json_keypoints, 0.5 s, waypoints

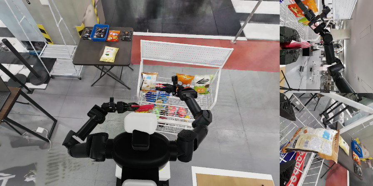R 652 -159 152, 56 67 -49, 56 -74 -37, 90. L 368 28 284, 6 -100 0, -100 -6 -3, 9. Camera -185 2 1409, 52 1 -86, 0 -100 -1
{"right": {"points": [585.4, -239.4, 210.8, 621.3, -118.1, 172.9, 683.4, -199.5, 131.8]}, "left": {"points": [361.0, 147.4, 284.4, 353.7, 26.7, 283.9, 382.3, 28.4, 284.9]}}

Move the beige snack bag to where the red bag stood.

{"right": {"points": [611.4, -209.0, 156.7, 674.1, -92.2, 144.0, 718.3, -180.0, 82.7]}, "left": {"points": [361.0, 147.3, 284.8, 356.2, 26.8, 284.5, 379.8, 28.2, 285.3]}}
